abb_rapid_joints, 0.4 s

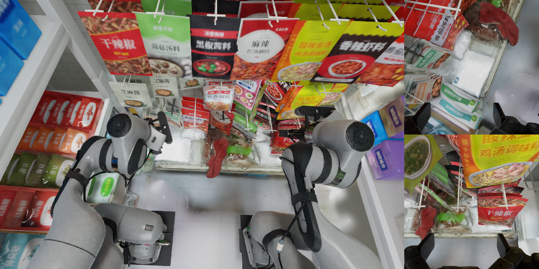R joints -6 -63 -5 -160 1 124 -9, 350 -334 549, 47 0 -88, -1 -100 -1, 90. L joints -9 -56 1 -166 -1 131 63, 348 226 464, 35 -9 -93, -89 -34 -30, 90. Camera -37 23 1277, 45 1 -89, 4 -100 1
T_ROB_R: MoveAbsJ [-6.2,-62.6,-4.7,-159.6,0.6,124.1,-8.9], vmax, fine, tool0;
T_ROB_R: g_MoveTo 89.6;
T_ROB_L: MoveAbsJ [-9.0,-56.4,0.9,-166.3,-0.5,130.6,63.0], vmax, fine, tool0;
T_ROB_L: g_MoveTo 89.6;

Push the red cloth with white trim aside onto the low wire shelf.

T_ROB_L: MoveAbsJ [-16.5,-52.5,0.0,-169.0,-1.7,135.1,87.3], vmax, fine, tool0;
